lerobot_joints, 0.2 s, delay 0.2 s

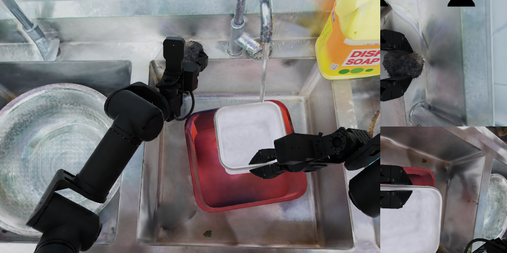R joints -14 -54 29 -132 -3 41 70, 344 -92 285, -2 58 -81, 99 12 6, 10. L joints -39 19 -38 -82 53 41 33, 679 75 267, 80 -11 -58, -14 -99 0, 43. Camera 145 13 1100, 35 7 -93, 2 -100 -7
{"right_j1.pos": -14.3, "right_j2.pos": -53.6, "right_j3.pos": 29.1, "right_j4.pos": -131.5, "right_j5.pos": -2.6, "right_j6.pos": 41.4, "right_j7.pos": 69.6, "right_grip.pos": 9, "left_j1.pos": -39.2, "left_j2.pos": 19.1, "left_j3.pos": -38.1, "left_j4.pos": -82.2, "left_j5.pos": 52.6, "left_j6.pos": 40.5, "left_j7.pos": 33.1, "left_grip.pos": 40}

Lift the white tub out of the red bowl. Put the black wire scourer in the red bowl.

{"right_j1.pos": -18.7, "right_j2.pos": -55.1, "right_j3.pos": 25.3, "right_j4.pos": -136.2, "right_j5.pos": -5.9, "right_j6.pos": 46.9, "right_j7.pos": 74.4, "right_grip.pos": 0, "left_j1.pos": -38.5, "left_j2.pos": 19.8, "left_j3.pos": -37.9, "left_j4.pos": -84.7, "left_j5.pos": 54.0, "left_j6.pos": 41.4, "left_j7.pos": 35.0, "left_grip.pos": 0}
